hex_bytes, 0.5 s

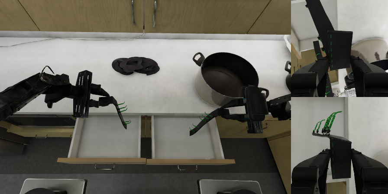R 296 499 202, -49 84 23, 1 -25 97, 27. L -139 481 240, 53 82 21, -1 -24 97, 27. Camera 766, 1 89 46, 100 -1 0

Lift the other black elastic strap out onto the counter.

8057F2803800800800CE55A18F597F8027C7827CB8
